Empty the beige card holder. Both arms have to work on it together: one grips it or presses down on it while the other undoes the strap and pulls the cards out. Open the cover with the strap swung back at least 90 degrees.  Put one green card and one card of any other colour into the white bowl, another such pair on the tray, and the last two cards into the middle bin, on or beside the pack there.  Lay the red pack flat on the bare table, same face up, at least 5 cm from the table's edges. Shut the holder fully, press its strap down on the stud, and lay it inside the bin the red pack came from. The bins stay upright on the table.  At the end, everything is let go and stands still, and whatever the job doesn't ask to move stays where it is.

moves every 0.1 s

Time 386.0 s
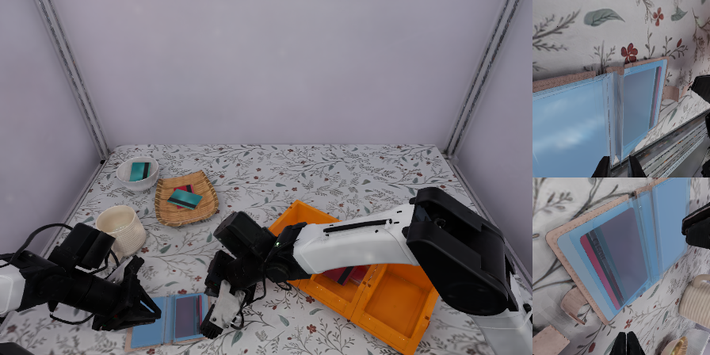C540 R465656345433573514428431512000 L443656332564577507576436512012

L503498499
L503498498
L502498498
L502498498
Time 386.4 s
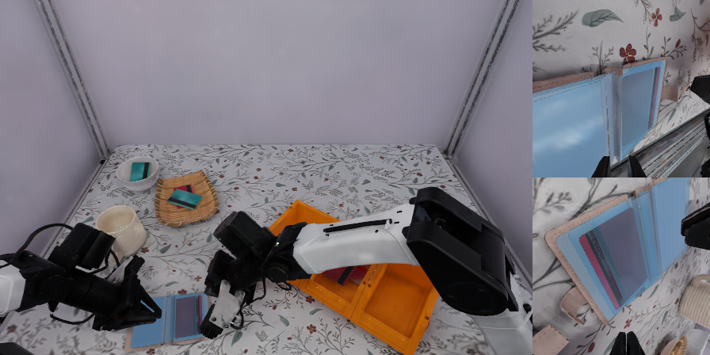C540 R465655345433573514429431512000 L443656332564576507575436513012

L502498498
L502499499
hold
hold
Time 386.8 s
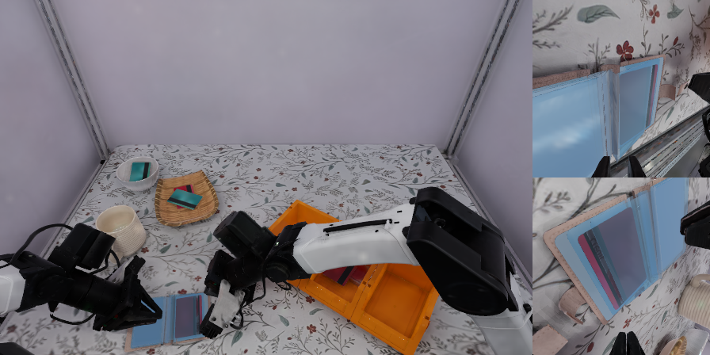C540 R465655345432572514429431512000 L444656331565576507575435513012

hold
hold
R499504499 L503505502500500498500
R497507499 L506509503500499496500
R497509499500499500500 L508511504500499496500
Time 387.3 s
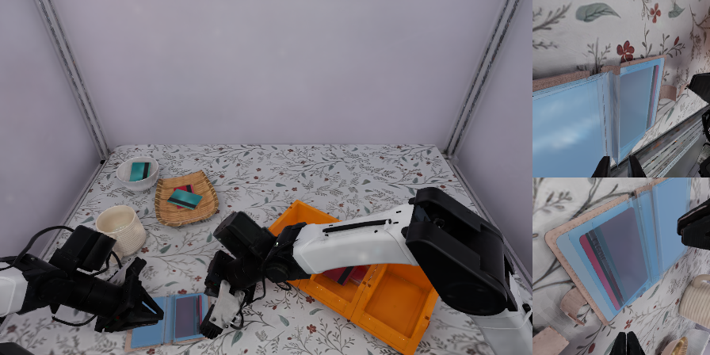C540 R465656345433573514428432513000 L444658331566575506574434513012

R496510500 L509509505501499496500
R495508501 L510504507503499496500
R493506501 L510502508503499497500
R493502501501499503500 L507501506502499498500
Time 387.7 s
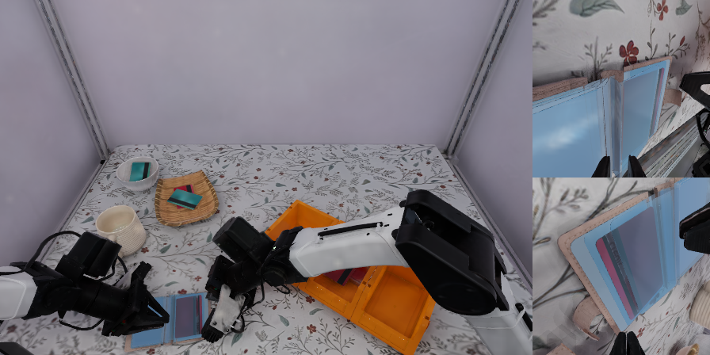C540 R465660345435575513427433513000 L447660332568573507572431513012

R493499501502499503500 L506503506
R494496501502499503500 L505504505
R494495501502499504500 L505506504
R494495500502499503500 L503504503
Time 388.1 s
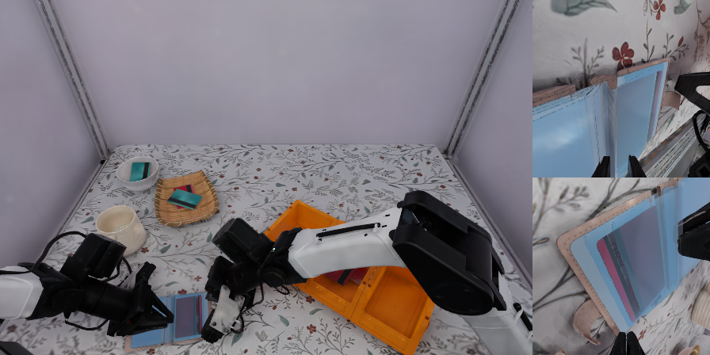C540 R464661345434574513427433513000 L449661332569572506571431513012

R495495500502499503500 L501502505
R496497500 L500501505502498501495
R497498499 L499502504501499501495
R499499499 L498502503501499502495
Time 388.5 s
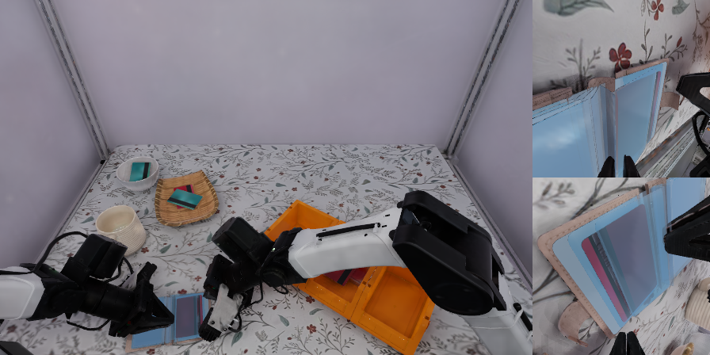C540 R463660346432572514429431512000 L449661332570571507570430513005

L498502504501499502495
L499501503
R501502499 L499501504
R501502499 L499501503
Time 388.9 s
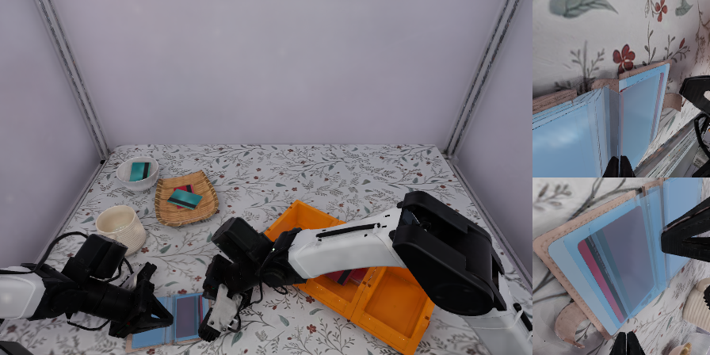C540 R463659346432572514429431512000 L449662332569572507571431513000

R501502499 L499500503
R501502499 L499500502501499500507
R501501499 L500499502
R502502499
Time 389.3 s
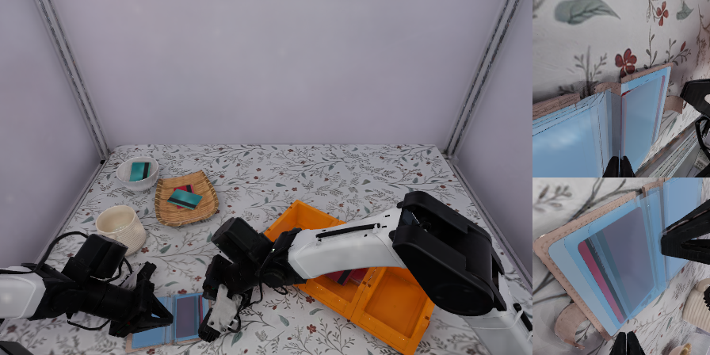C540 R463659345432572514429431511000 L449662333569572508571431513000

R502502500
R502502500
R502501500
R502502500
R501501500
R501502499
R501501500
R501501500
R501501500
R501502500
R501502500
R501501500
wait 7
L501498499501500494514
L503495500502499489512
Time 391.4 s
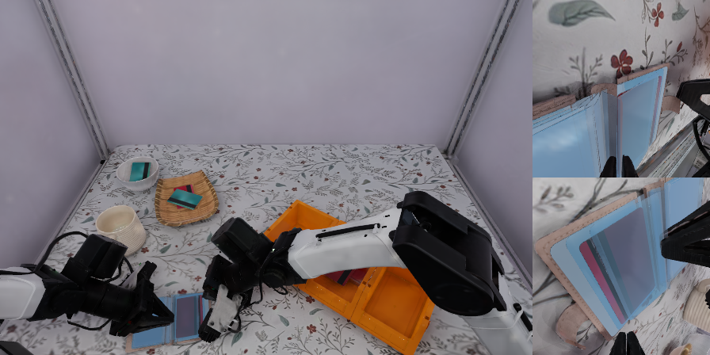C540 R463660345432572514429431511000 L449662332570571508570429512008

L503495500502499489508
L503494503501498492500
L504496505501499495500
L504498505501499497500
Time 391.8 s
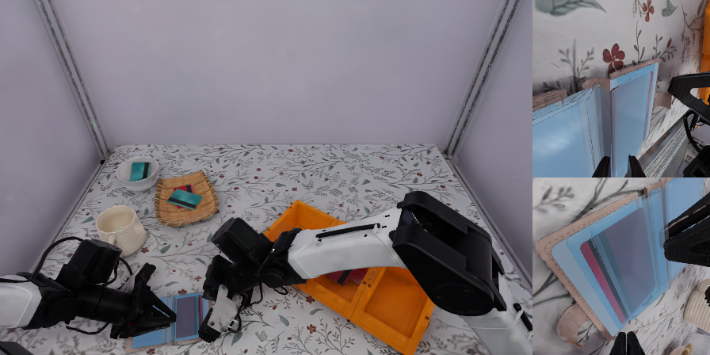C540 R463660345432572514429431512000 L450661332575565510564424512012

L504501504
L504504502
L504503501
L502503501
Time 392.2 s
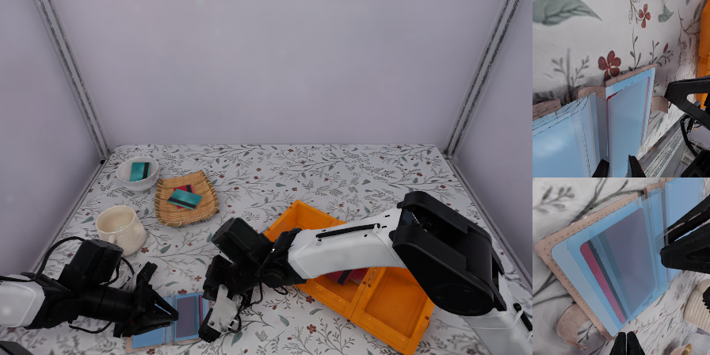C540 R463660345432572514429431512000 L451661333576564510563424513012

L501502501
L500502501
L500502501
L500502501
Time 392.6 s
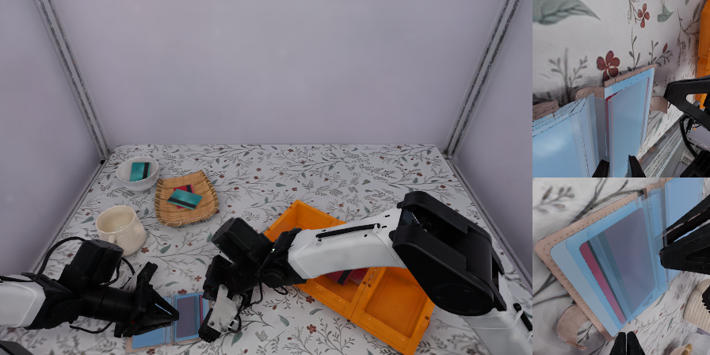C540 R463660345432572514429431512000 L451661333576564510563423513012

L500502501
hold
hold
hold
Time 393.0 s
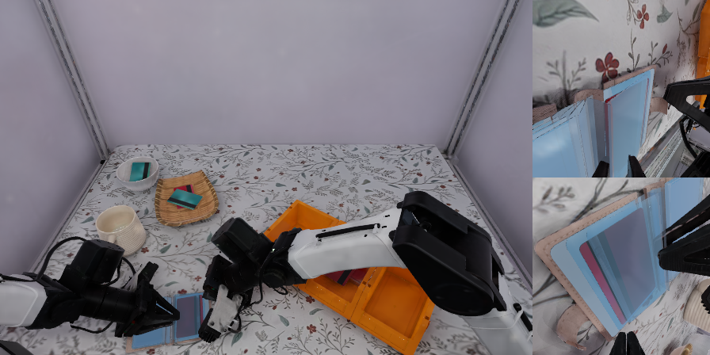C540 R463660345432572514429431512000 L451661333576564510563423513012

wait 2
L499501500500499501495
L500502500500499501495
L500501500500500500495
L501500501500500500495
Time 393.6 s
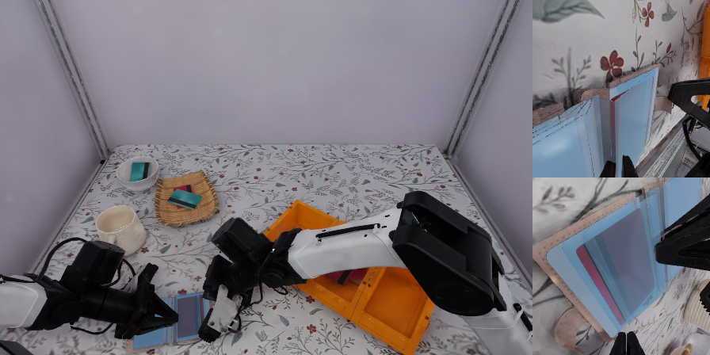C540 R463660345432572514429431512000 L451662333575565511564424513003

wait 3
L500499501500500500507
hold
hold
L500498500500500497500
L500497500501500493500
L500496500502500490500
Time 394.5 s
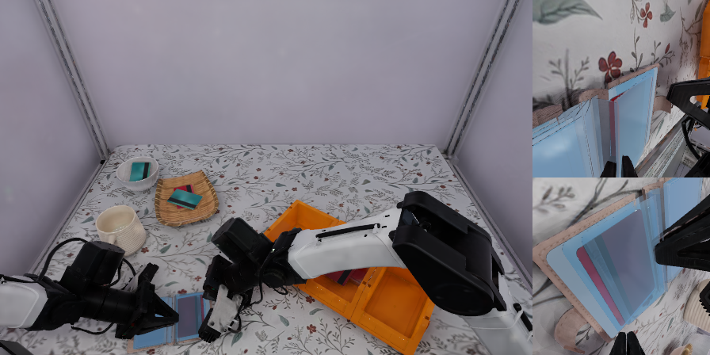C540 R463660345432572514429431512000 L451662333577563511562423512003

L500495499502500488500
L500494499502500487500
L500493499502501487500
L500492499502501486500
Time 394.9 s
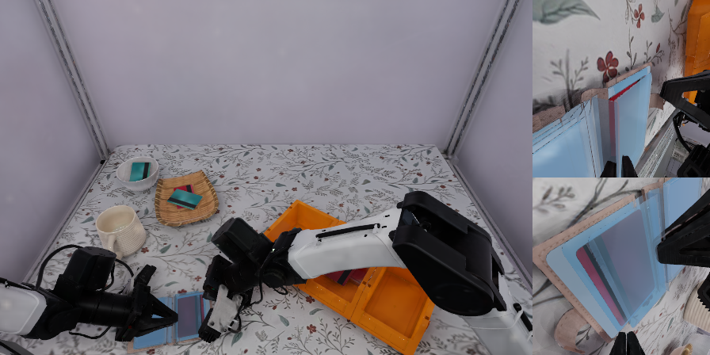C540 R463660345432572514429431512000 L451661333582555512554417511003

L500491499502501486500
L500492499502501489500
L501492499501501492500
L501492500501501494500
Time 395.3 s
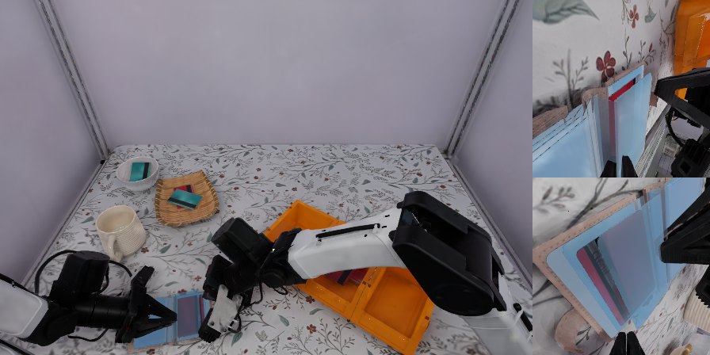C540 R463660345432572514429431512000 L451661333586549513548413511003

L501493499501501495500
L501494499501501496500
L500495499501501496500
L500495499500501497500
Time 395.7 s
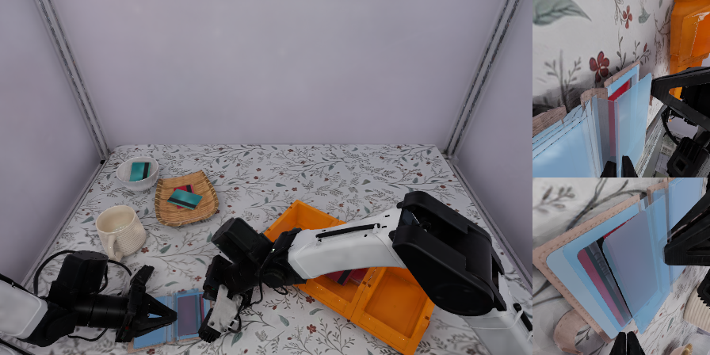C540 R463660345432572514429431512000 L451660333587547513546412510003

L500496499
L501498499
hold
hold
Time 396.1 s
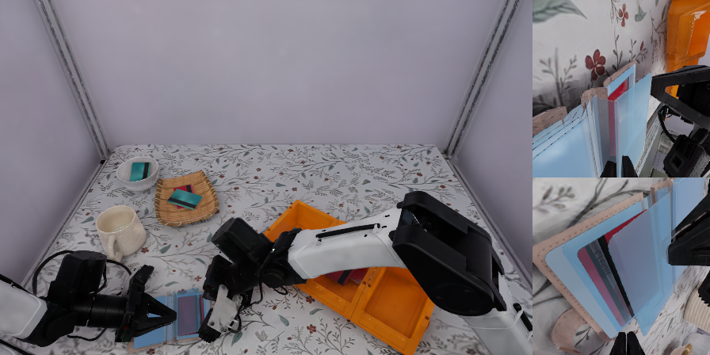C540 R463660345432572514429431512000 L451659333588546512544411510003

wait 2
R499497499500496502518
R497494498500493505518
R495491497500490507531
R494488497500488509519
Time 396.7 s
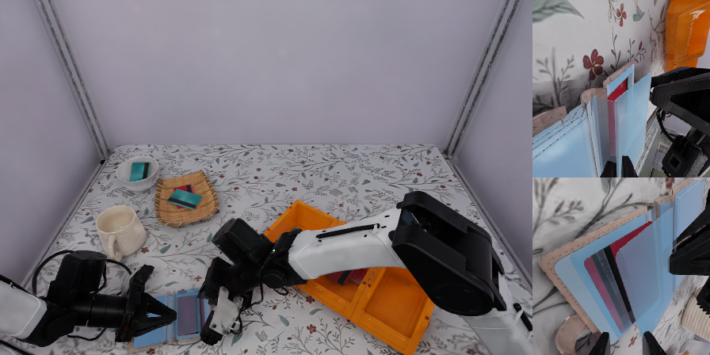C540 R463660344431571509429430508029 L451659333588545512544411510003

R490487499501490508516
R486489500501492508505
R483492499501494506500
R480492500501496505500
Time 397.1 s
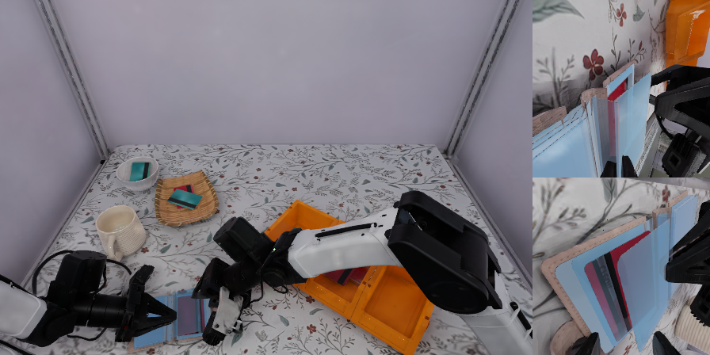C540 R461660343428569505431428504039 L451659333588545512544411510003

R481488501501497505500
R484489500501498504500
R485490499501499504500
R486490498500499504500
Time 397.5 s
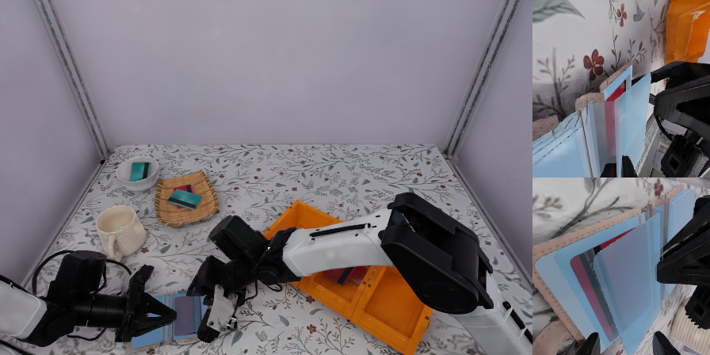C540 R458660344427568505432427503039 L451659333588545512544411510003

R484490497501499503500
R483490496501499503500
R483490496500499503500
R485490496501499504500
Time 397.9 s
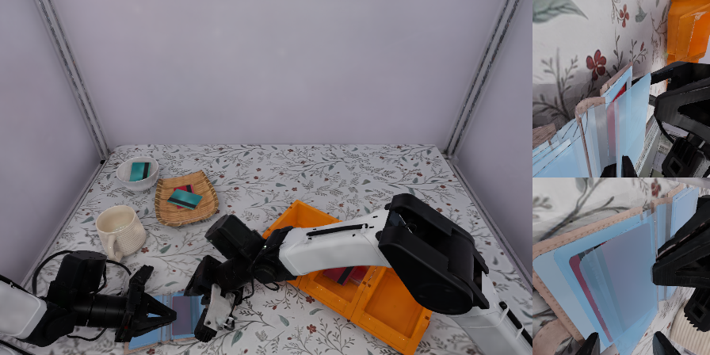C540 R457660344428569504431428503039 L451659333588546513545411511003

R485490496501499504500
R486490496501499505500
R486490496501499505500
R486490496501499505500
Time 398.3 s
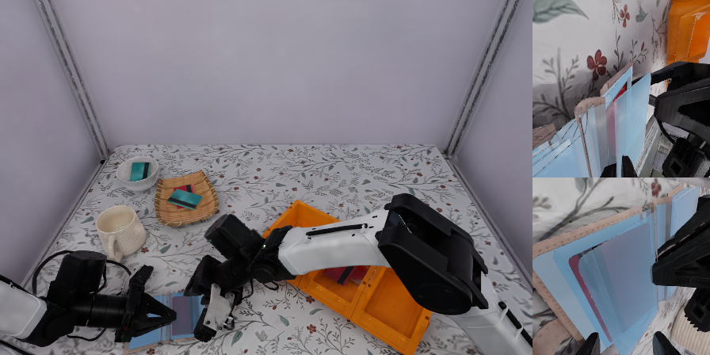C540 R457660344428569504431428504039 L451660333588546513545411511003

R486490496501499505500
R486490497501499505500
R486490496501499505500
R486490497501499505500
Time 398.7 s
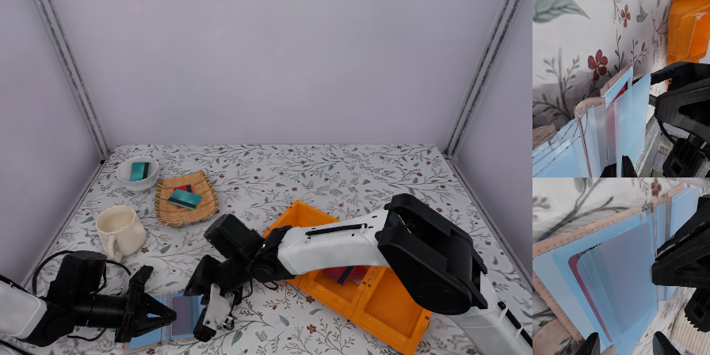C540 R457660344428570504431428504040 L451660333588546513545411511003

R486490497502499505500
R486490496502499505500
R490490497502499506500
R493490498502499506500
R494490498502499506500
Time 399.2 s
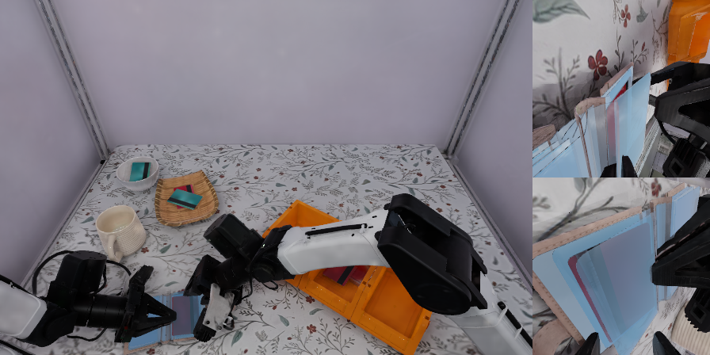C540 R457660344428570504430428504040 L451660333588546513545411511003

R497490498502499506500
R500490499501499505500
R502490499501499505500
R501490499501499504500
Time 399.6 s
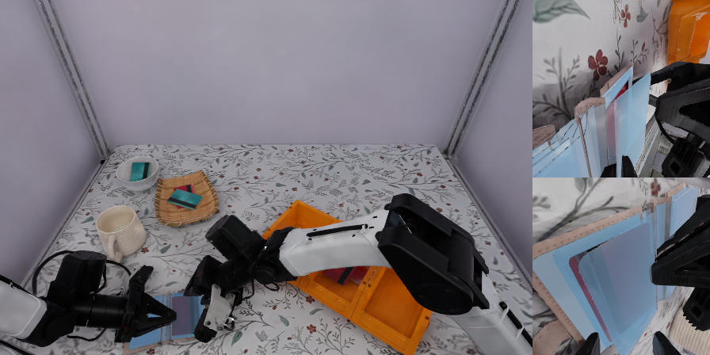C540 R457660344427568505432427503040 L451660333588546513545411511003

R501490499501499504500
R501490499500499503500
R501490499
R501490499
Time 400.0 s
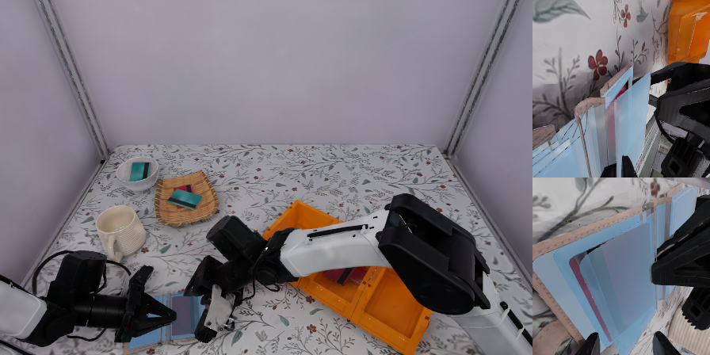C540 R457660344427568505432426503040 L451660333588546513545411511003

R501490499
R501490499
R501490499
R501490499
R501490499
R502488499
R504486500
R505484500
R507482500
R506483499
R505483498
